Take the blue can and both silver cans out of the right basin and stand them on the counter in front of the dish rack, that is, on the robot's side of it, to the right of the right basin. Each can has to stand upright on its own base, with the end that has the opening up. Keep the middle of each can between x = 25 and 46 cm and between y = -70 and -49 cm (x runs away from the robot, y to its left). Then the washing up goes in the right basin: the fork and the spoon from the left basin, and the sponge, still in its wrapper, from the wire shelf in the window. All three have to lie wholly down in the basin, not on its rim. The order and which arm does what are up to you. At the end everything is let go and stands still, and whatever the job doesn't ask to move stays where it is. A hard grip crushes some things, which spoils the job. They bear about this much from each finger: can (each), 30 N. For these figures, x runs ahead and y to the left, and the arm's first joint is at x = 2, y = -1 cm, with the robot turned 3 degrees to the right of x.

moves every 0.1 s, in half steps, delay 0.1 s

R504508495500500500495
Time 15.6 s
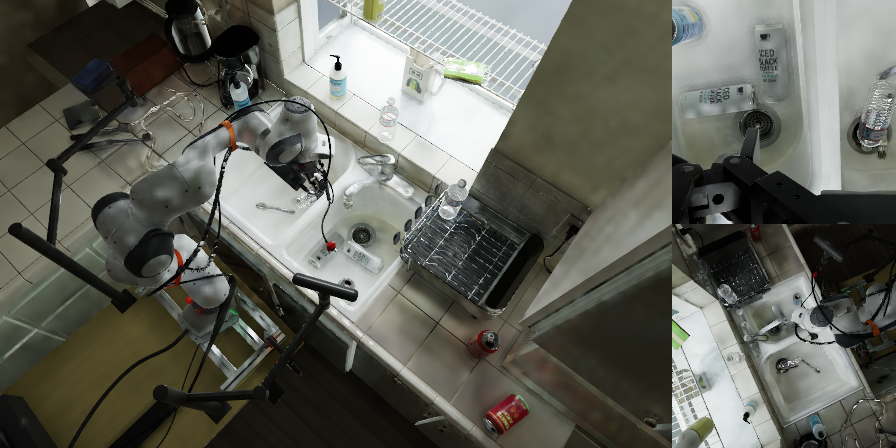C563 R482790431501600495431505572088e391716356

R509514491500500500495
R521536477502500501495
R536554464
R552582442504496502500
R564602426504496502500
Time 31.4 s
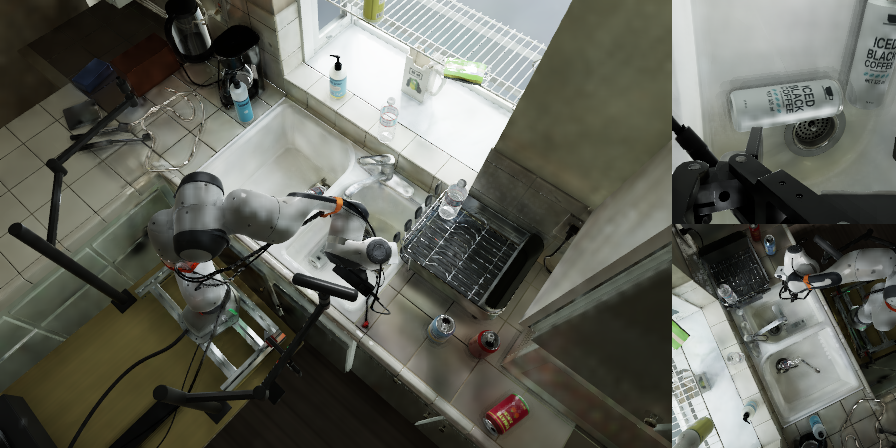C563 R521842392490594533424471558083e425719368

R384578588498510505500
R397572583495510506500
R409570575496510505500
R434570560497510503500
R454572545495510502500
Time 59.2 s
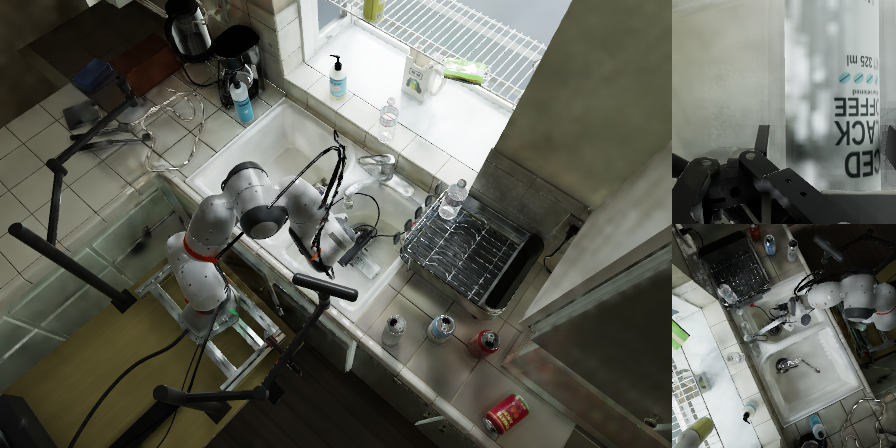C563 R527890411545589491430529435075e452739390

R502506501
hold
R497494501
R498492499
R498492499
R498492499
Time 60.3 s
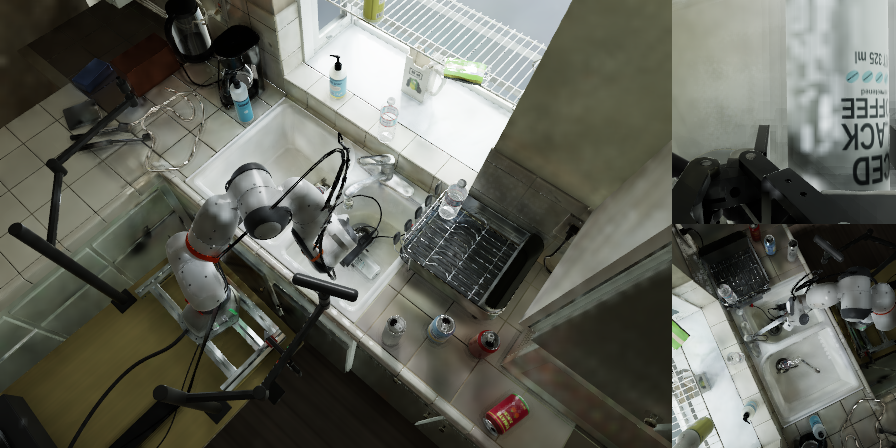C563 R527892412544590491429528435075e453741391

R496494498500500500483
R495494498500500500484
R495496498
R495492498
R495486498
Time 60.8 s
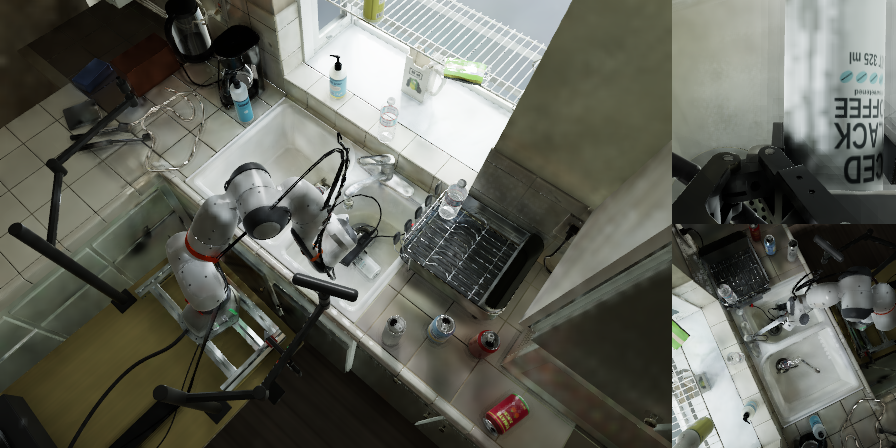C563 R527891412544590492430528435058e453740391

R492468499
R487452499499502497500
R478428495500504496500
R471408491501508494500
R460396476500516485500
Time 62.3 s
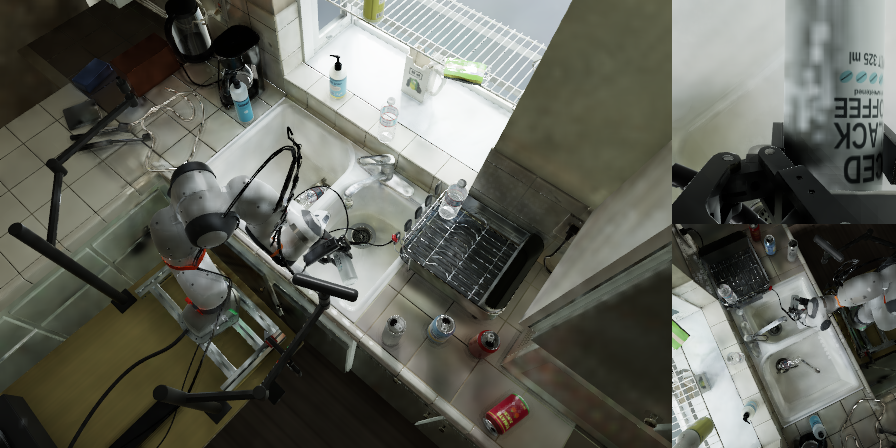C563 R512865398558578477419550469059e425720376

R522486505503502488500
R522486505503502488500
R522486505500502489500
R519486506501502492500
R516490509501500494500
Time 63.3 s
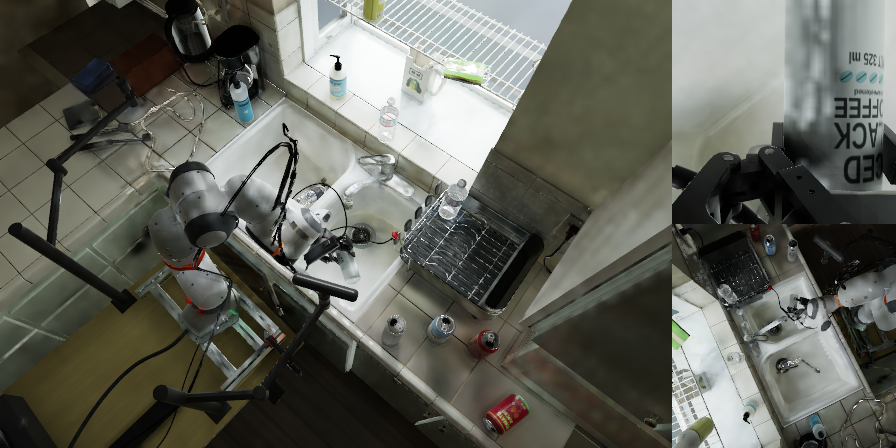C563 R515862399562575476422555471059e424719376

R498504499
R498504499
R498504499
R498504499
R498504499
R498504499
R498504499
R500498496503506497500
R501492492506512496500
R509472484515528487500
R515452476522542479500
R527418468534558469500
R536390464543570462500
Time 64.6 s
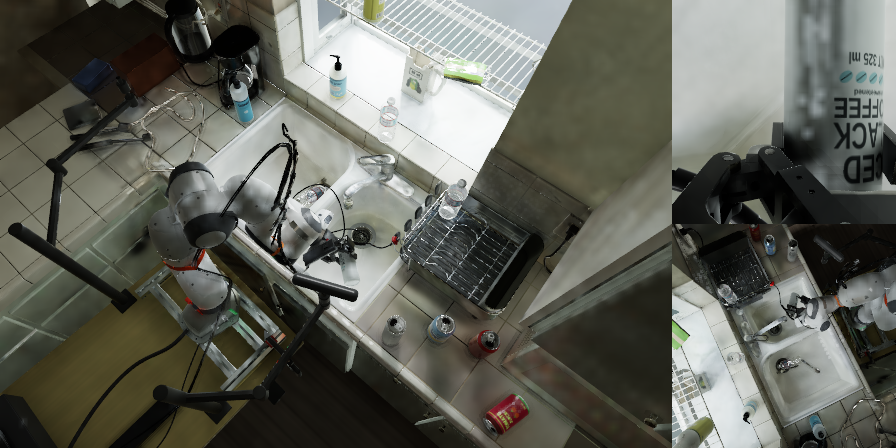C563 R517860396563572473423562486059e423719375

R542370455551578455500
R543360449555582450500
R533366436555582446500
R526376426555582446500
R513396407554584443500
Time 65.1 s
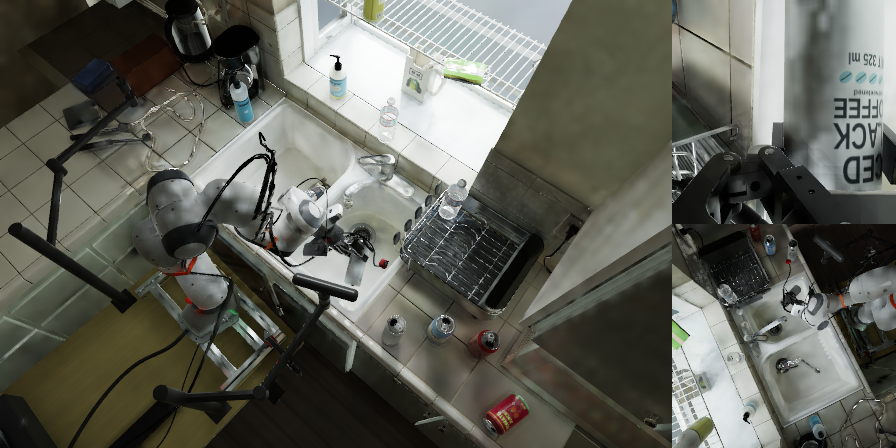C563 R526838388569561461453579540059e413716368

R503410392552584442500
R505424382551580440500
R506434378549576439500
R530436384549568439500
R553434392550560437500
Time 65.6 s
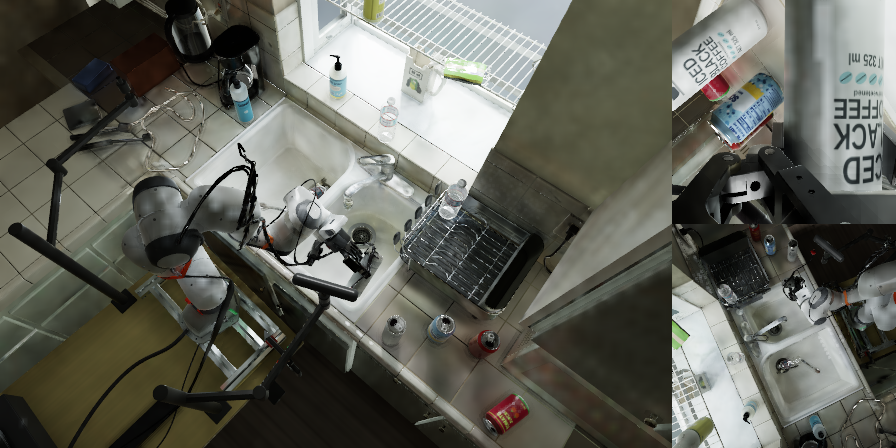C563 R530822371568548444509569571059e407715363

R582432405548550438500
R601436416543542438500
R609456428540534445500
R614480441535528450500
R608510454531522459500
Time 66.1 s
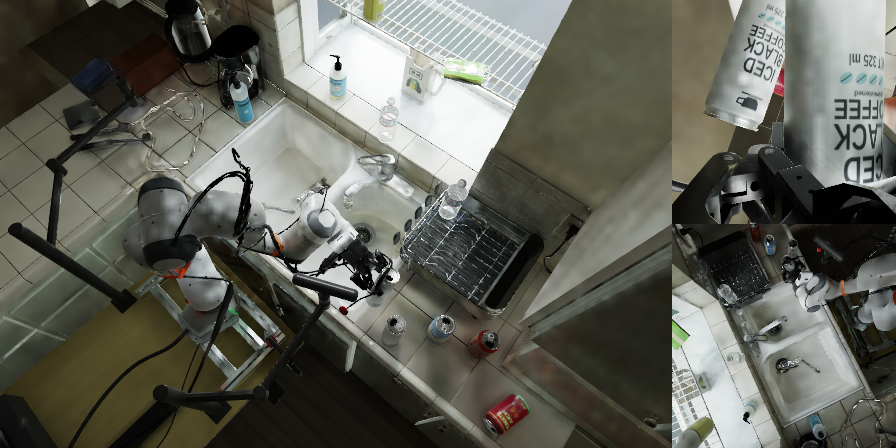C563 R543807352566538435559528576059e409716362

R602532463528518467500
R585554472522512475500
R572568477517508481500
R551570484511504490500
R538566489509502495500
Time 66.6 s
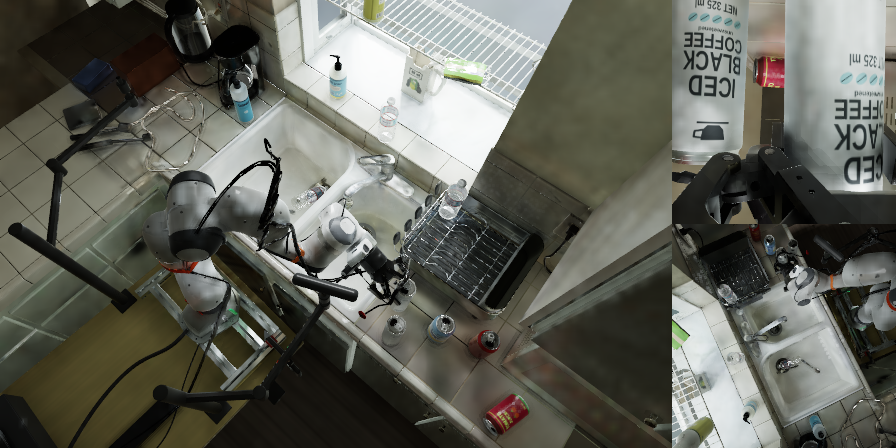C563 R557812347567533433570504571059e422718369

R528550491
R521538492
R517524490
R513516490
R513512490
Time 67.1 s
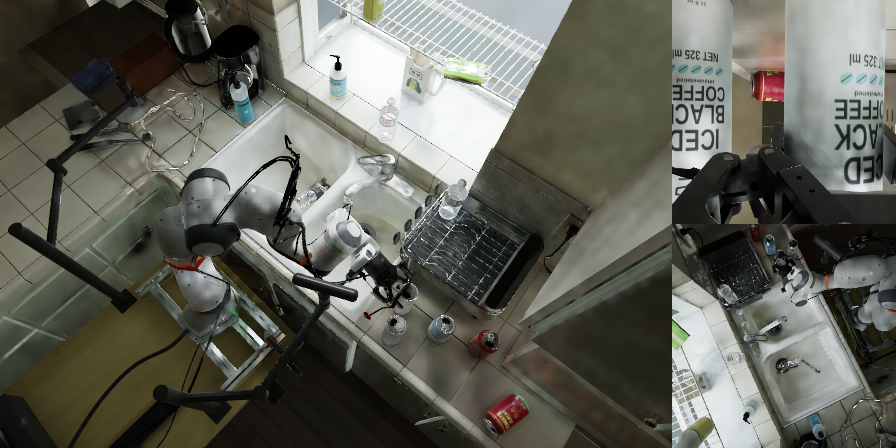C563 R559819346567532433571501571059e429721372

R513510490
R513510490
R510512492
R510510492
R507508494
R505506498
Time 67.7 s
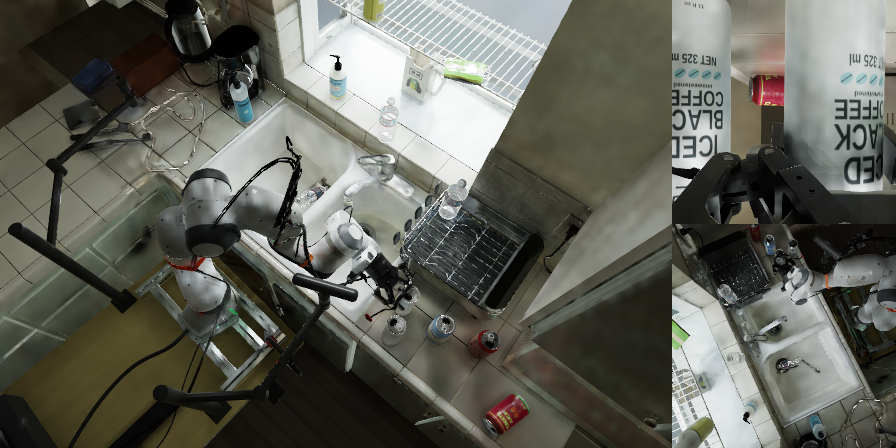C563 R560819346567534434570500571059e429721372

R504502502
hold
hold
hold
hold
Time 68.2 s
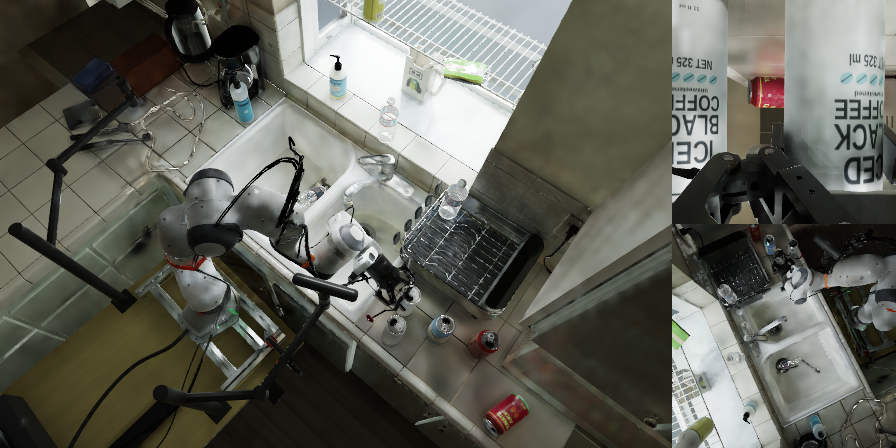C563 R561820345567534434570500571059e431721372

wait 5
R497498503500500500517
R497498503500500500517
R490496507500500500516
R486494511
R469484525
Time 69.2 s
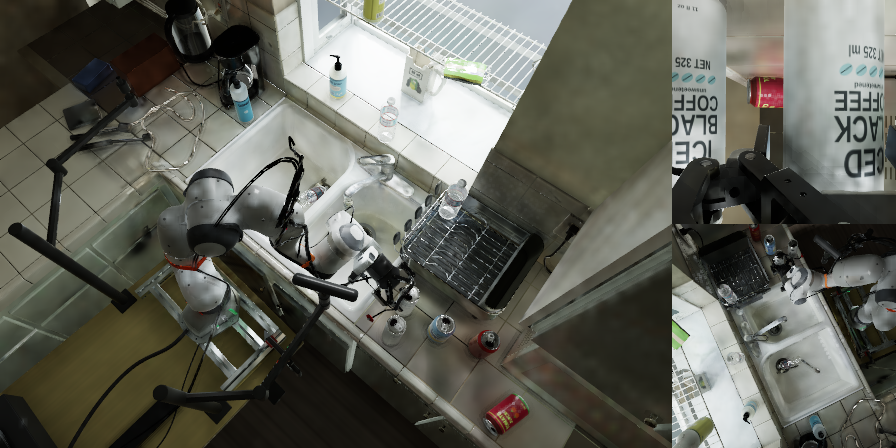C563 R561820346567534434570500571075e430721372

R451476535
R421460550503502503500
R393446557506504507500
R377432550512502516500
R369424538518500523500
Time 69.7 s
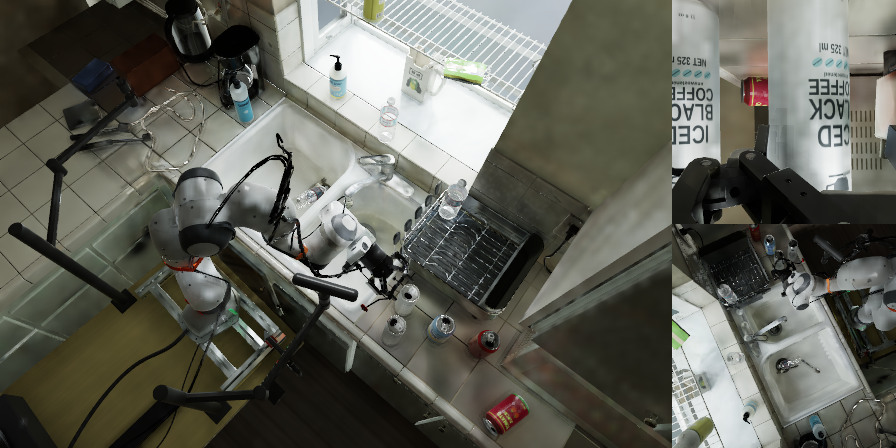C563 R555817355568536436569498572075e423719370

R385422512527496532500
R403424496535494535500
R435434497541490536500
R464442502545486536500
R493448530544484533500
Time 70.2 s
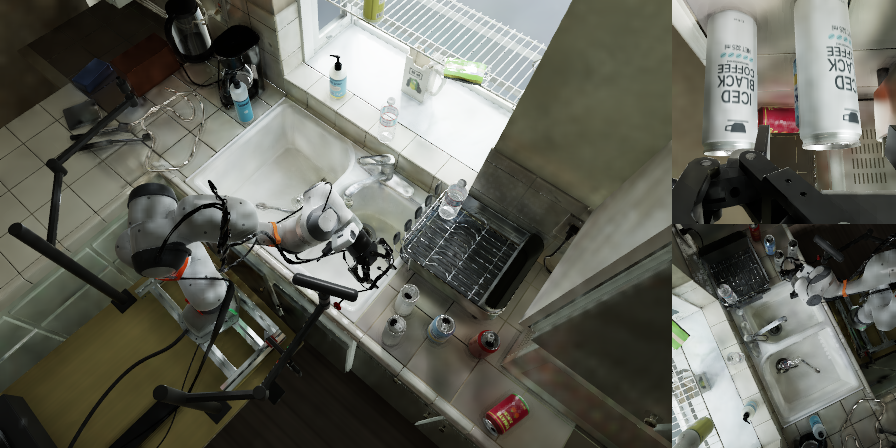C563 R541803359560560447569496573075e403715357

R519448557544482529500
R545442599542480523500
R561440628542478519500
R573440649539478515500
R584442656538478513500
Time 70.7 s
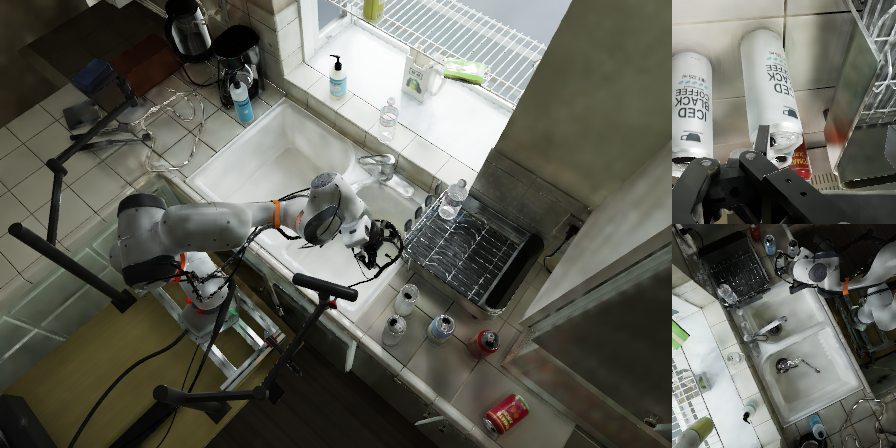C563 R544791372554581475562482576075e400716352

R589446658537478510500
R594444658536478507500
R593440655538478504500
R589434654539478502500
R583426651545476498500
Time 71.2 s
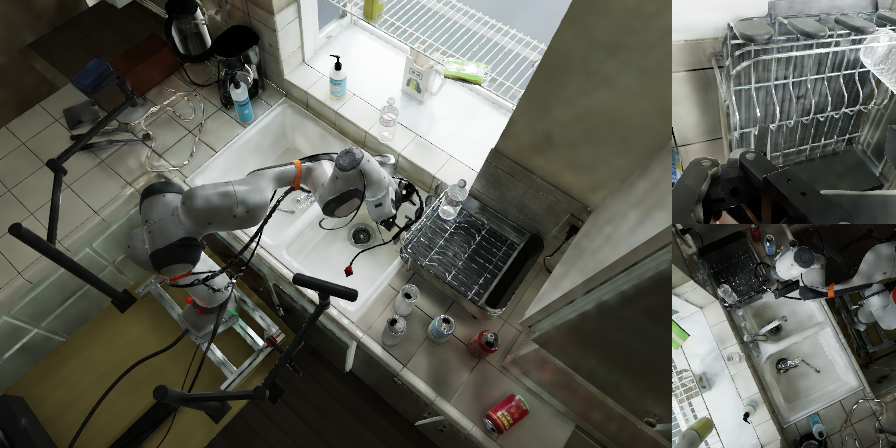C563 R557779403551586507553462576075e412716360

R576420648550474496500
R568414642556472492500
R559408636560470489500
R551406630562470484500
R542404626565470481500
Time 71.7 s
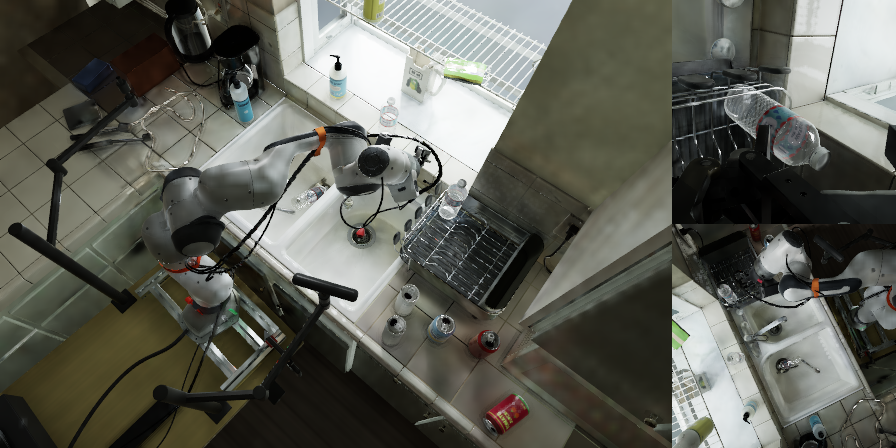C563 R568763430549574547541433562075e421718371

R534406625566470475500
R529408625568472471500
R527414630565474468500
R527418635564476465500
R534428636554482467500
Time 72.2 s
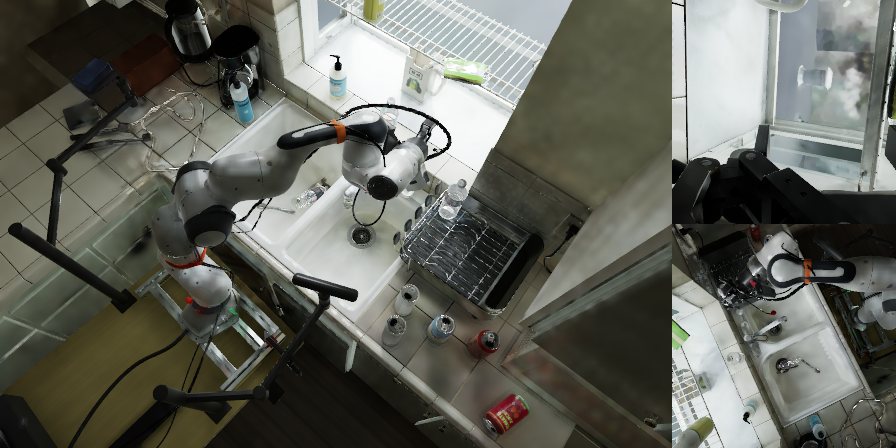C563 R573747451548540578522408533075e426720377

R540438632546486470500
R544452623535490476500
R548464613527492479500
R548474594518494484500
R545480580515494487500
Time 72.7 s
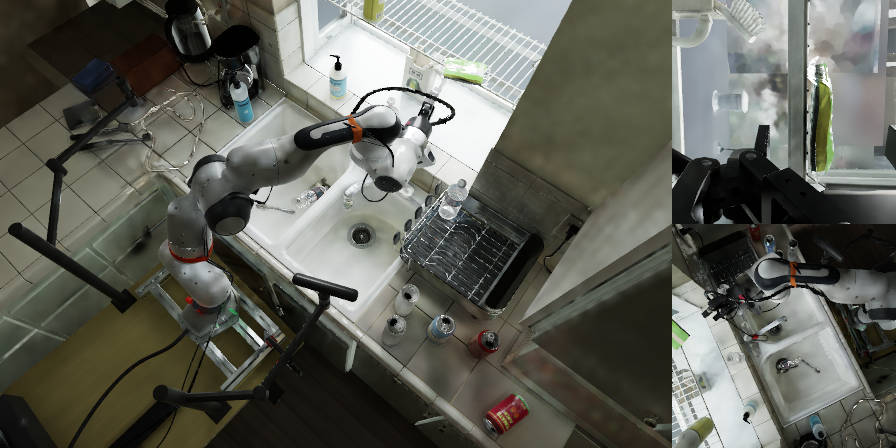C563 R577736475546507589505400505075e434726387

R538484557509496489500
R530486540509498491500
R522488525508498493500
R515488515507498494500
R511488509507498494500
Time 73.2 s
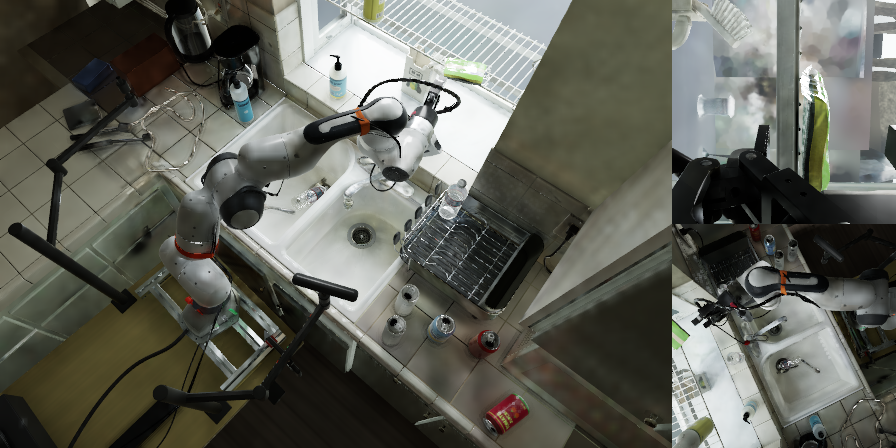C563 R581736483545503589502400503075e440731393

R510490507506498496500
R507492508506498496500
R507494508506498496500
R507496508504498495500
R506498507
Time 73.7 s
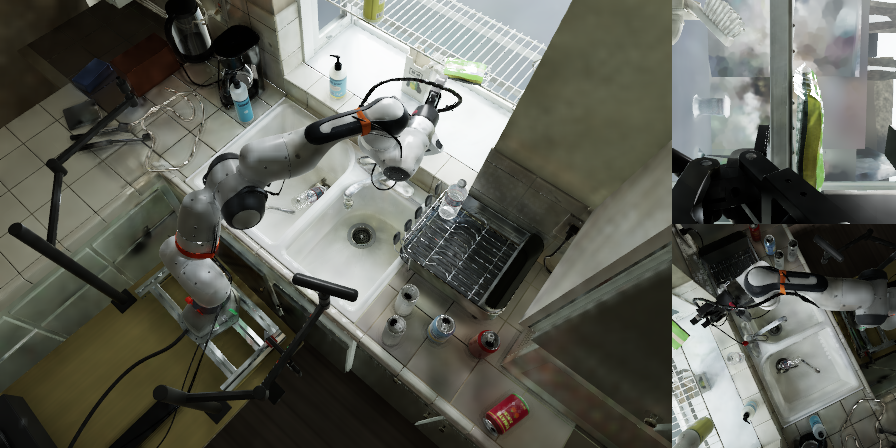C563 R582734484545501589501400501075e441732393

R503500503
hold
hold
R496498500
R496498498
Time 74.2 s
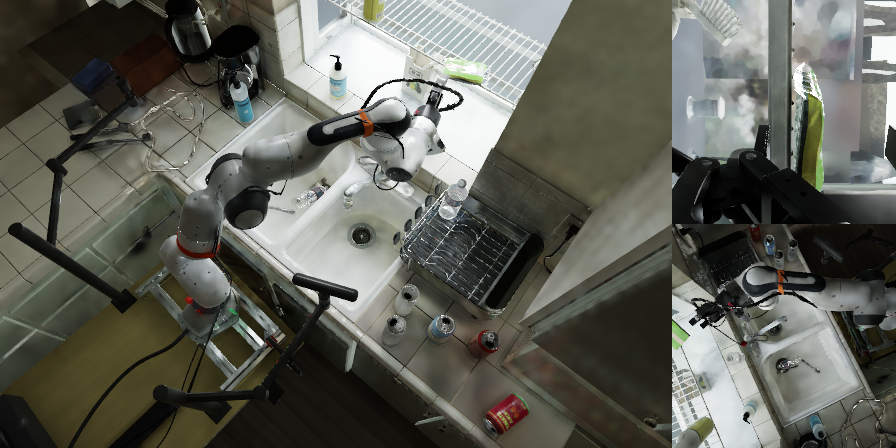C563 R583734485544500590499400500075e442733394

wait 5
R499500506499500502488
R503500512499500502488
R512500532499500502488
R524500550
R534504561
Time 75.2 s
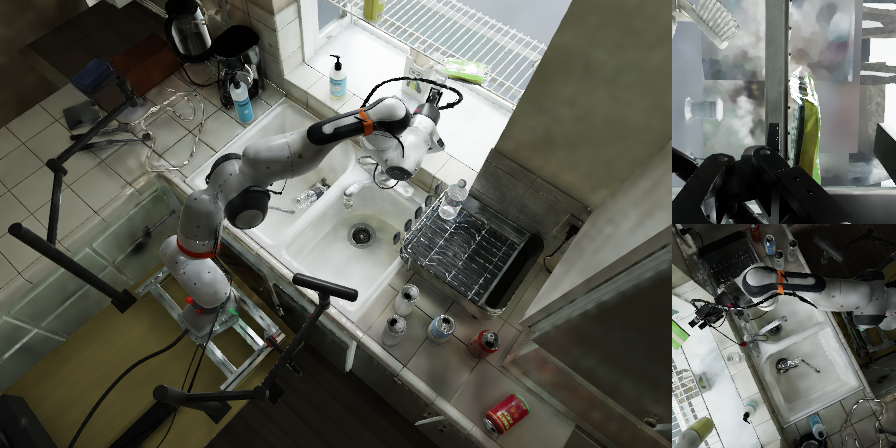C563 R583734486544500590499400500063e442733394

R544508568
R548510565500504504500
R546510558498504504500
R542506547498504504500
R537504539498504504500
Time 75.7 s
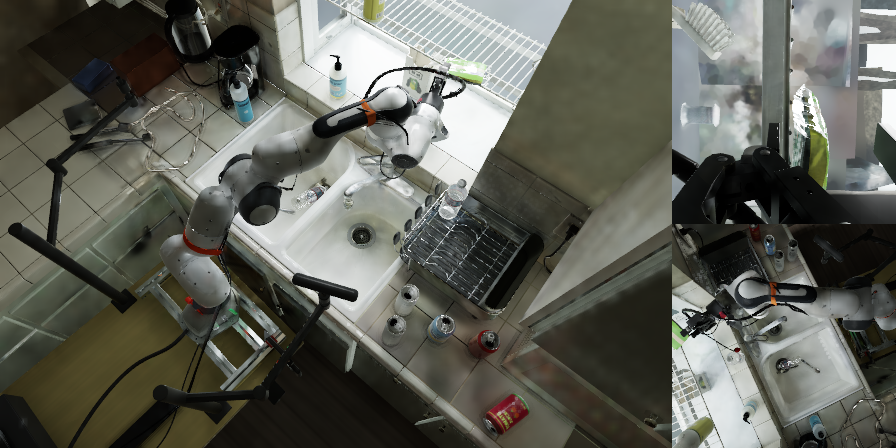C563 R586734496542499591498400500063e449741400

R530502526498506504500
R524502520498506505500
R518504513498504505500
R514504508496504505500
R514506504496504505500
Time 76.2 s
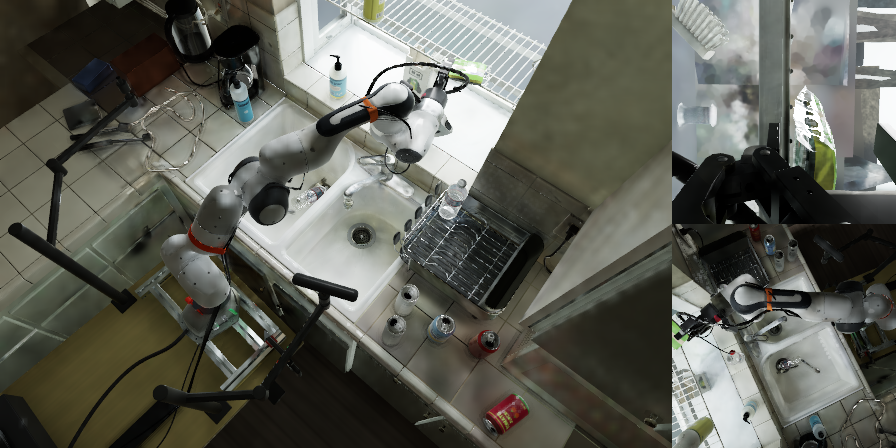C563 R589734501542497590498400498063e453748403

R512506503496504505500
R510508502496504505500
R509508504496504505500
R509508504498504505500
R506504505
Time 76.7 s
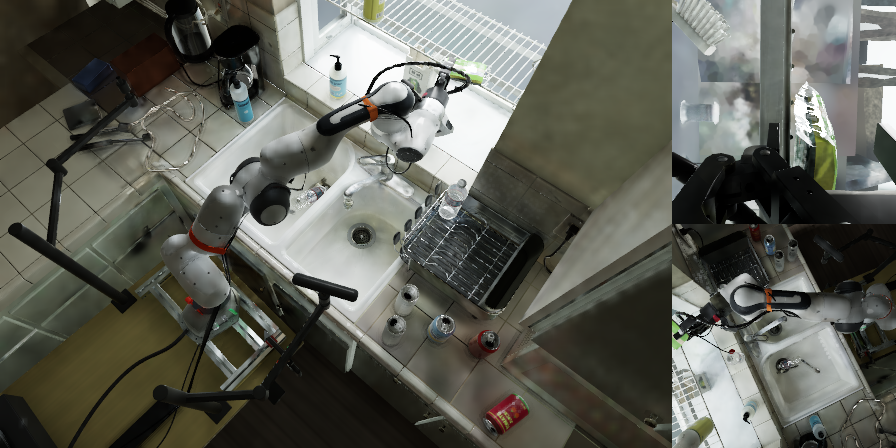C563 R590734501543499590498400500063e454749403

R503504503
hold
hold
hold
hold
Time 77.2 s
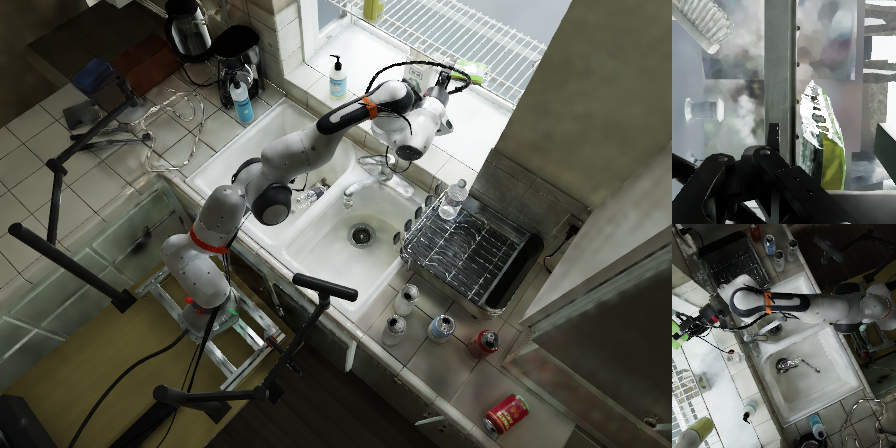C563 R591735502544500590500400500063e455750404

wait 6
R498498499500500500460
R498496499500500500460
R498496499500500500460
R498496499500500500460
R498498499500500500471
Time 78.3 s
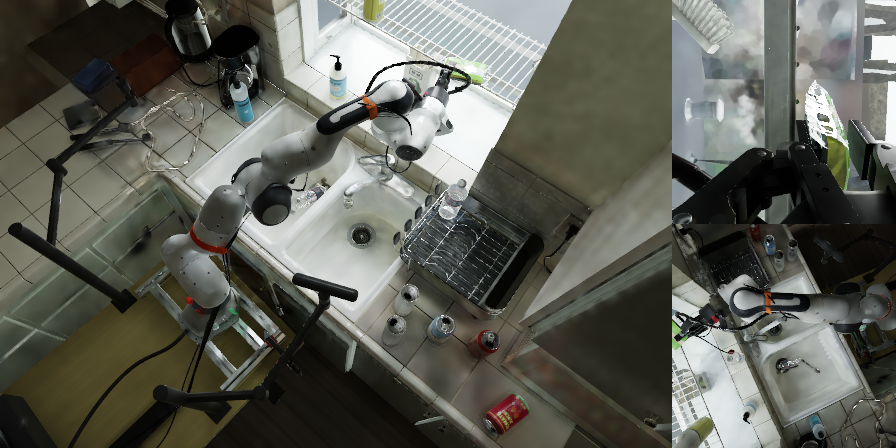C563 R591735502544500590500400500029e455750404

R498498499500500500478
R498498499500500500490
R498500499500500500490
R498500499500500500490
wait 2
R496494494
R496484489
R481478463
R471474439
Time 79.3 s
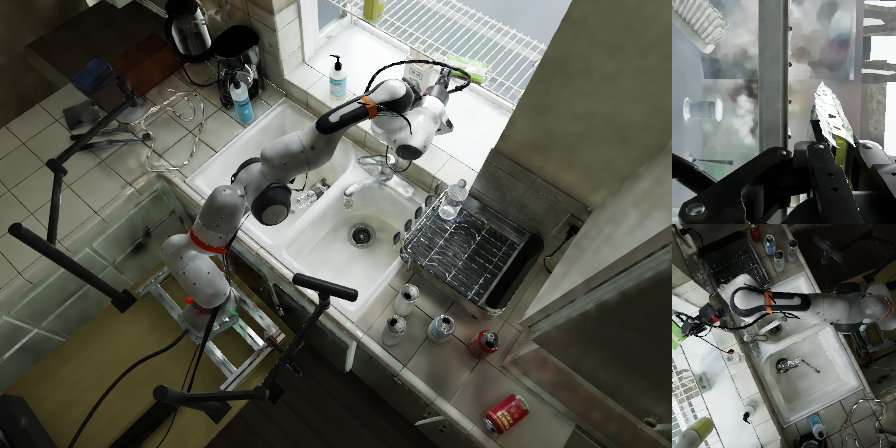C563 R591733501544500590499400500011e454750404

R449482398
R426492371
R408506358498494499490
R397518353499492497490
R398542365495492496490
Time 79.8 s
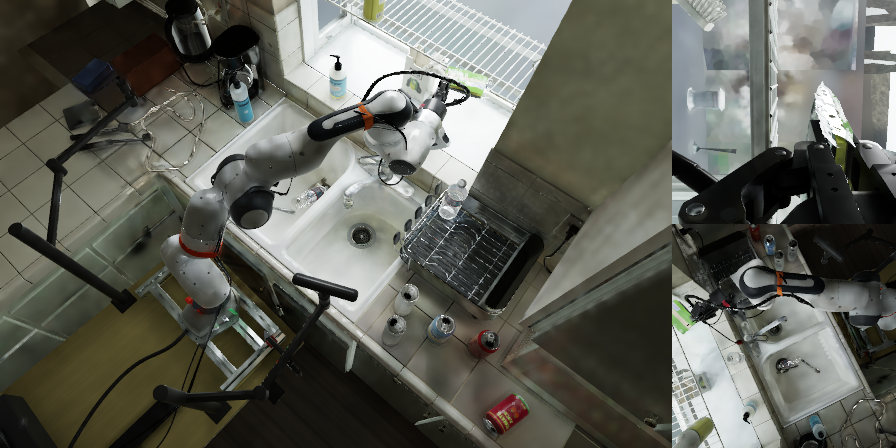C563 R587729485547501588501400500011e445736395

R405562379491494491490
R416598394480494487490
R425624407473494481490
R435646420465492476490
R444658429460492471490
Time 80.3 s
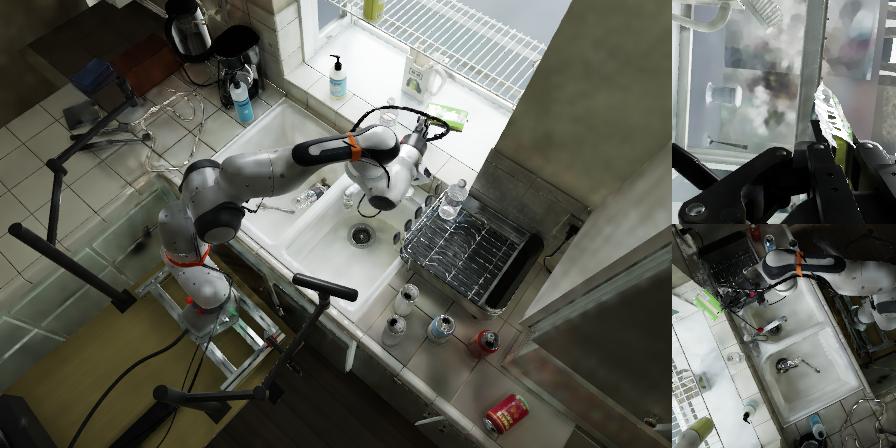C563 R572745462546509588496401512011e429722380

R446660434455490469490
R450658436453490468490
R447652432450490469490
R445646432449490468490
R437640430453490472490
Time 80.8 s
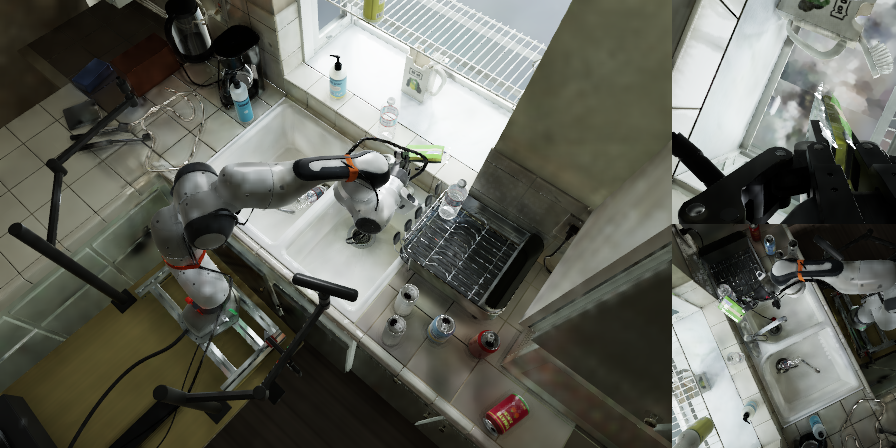C563 R561779452543530585478412542011e425720376

R432638432458488477490
R426638436469490486490
R423638437477490492490
R425640438490494502490
R431638438500500511490
